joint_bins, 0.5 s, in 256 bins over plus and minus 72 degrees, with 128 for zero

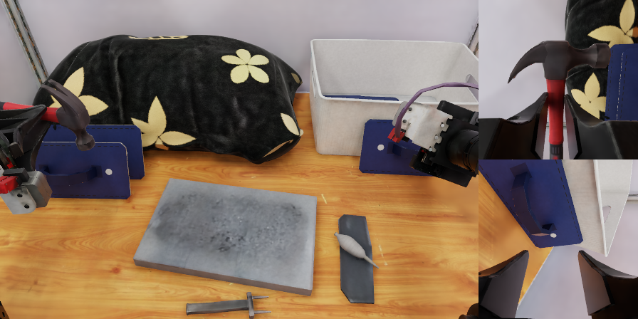R joints -12 69 29 10 -11 -77, 355 -383 132, 87 1 -49, 46 -34 82, 65. L joints 31 48 14 33 73 90, 283 298 236, 75 -66 -1, -2 -1 -100, 22. Camera -155 -23 549, 75 4 -67, 3 -100 -2

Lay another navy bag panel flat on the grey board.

124 141 117 153 120 114 189 128 128 128 128 128 128 0
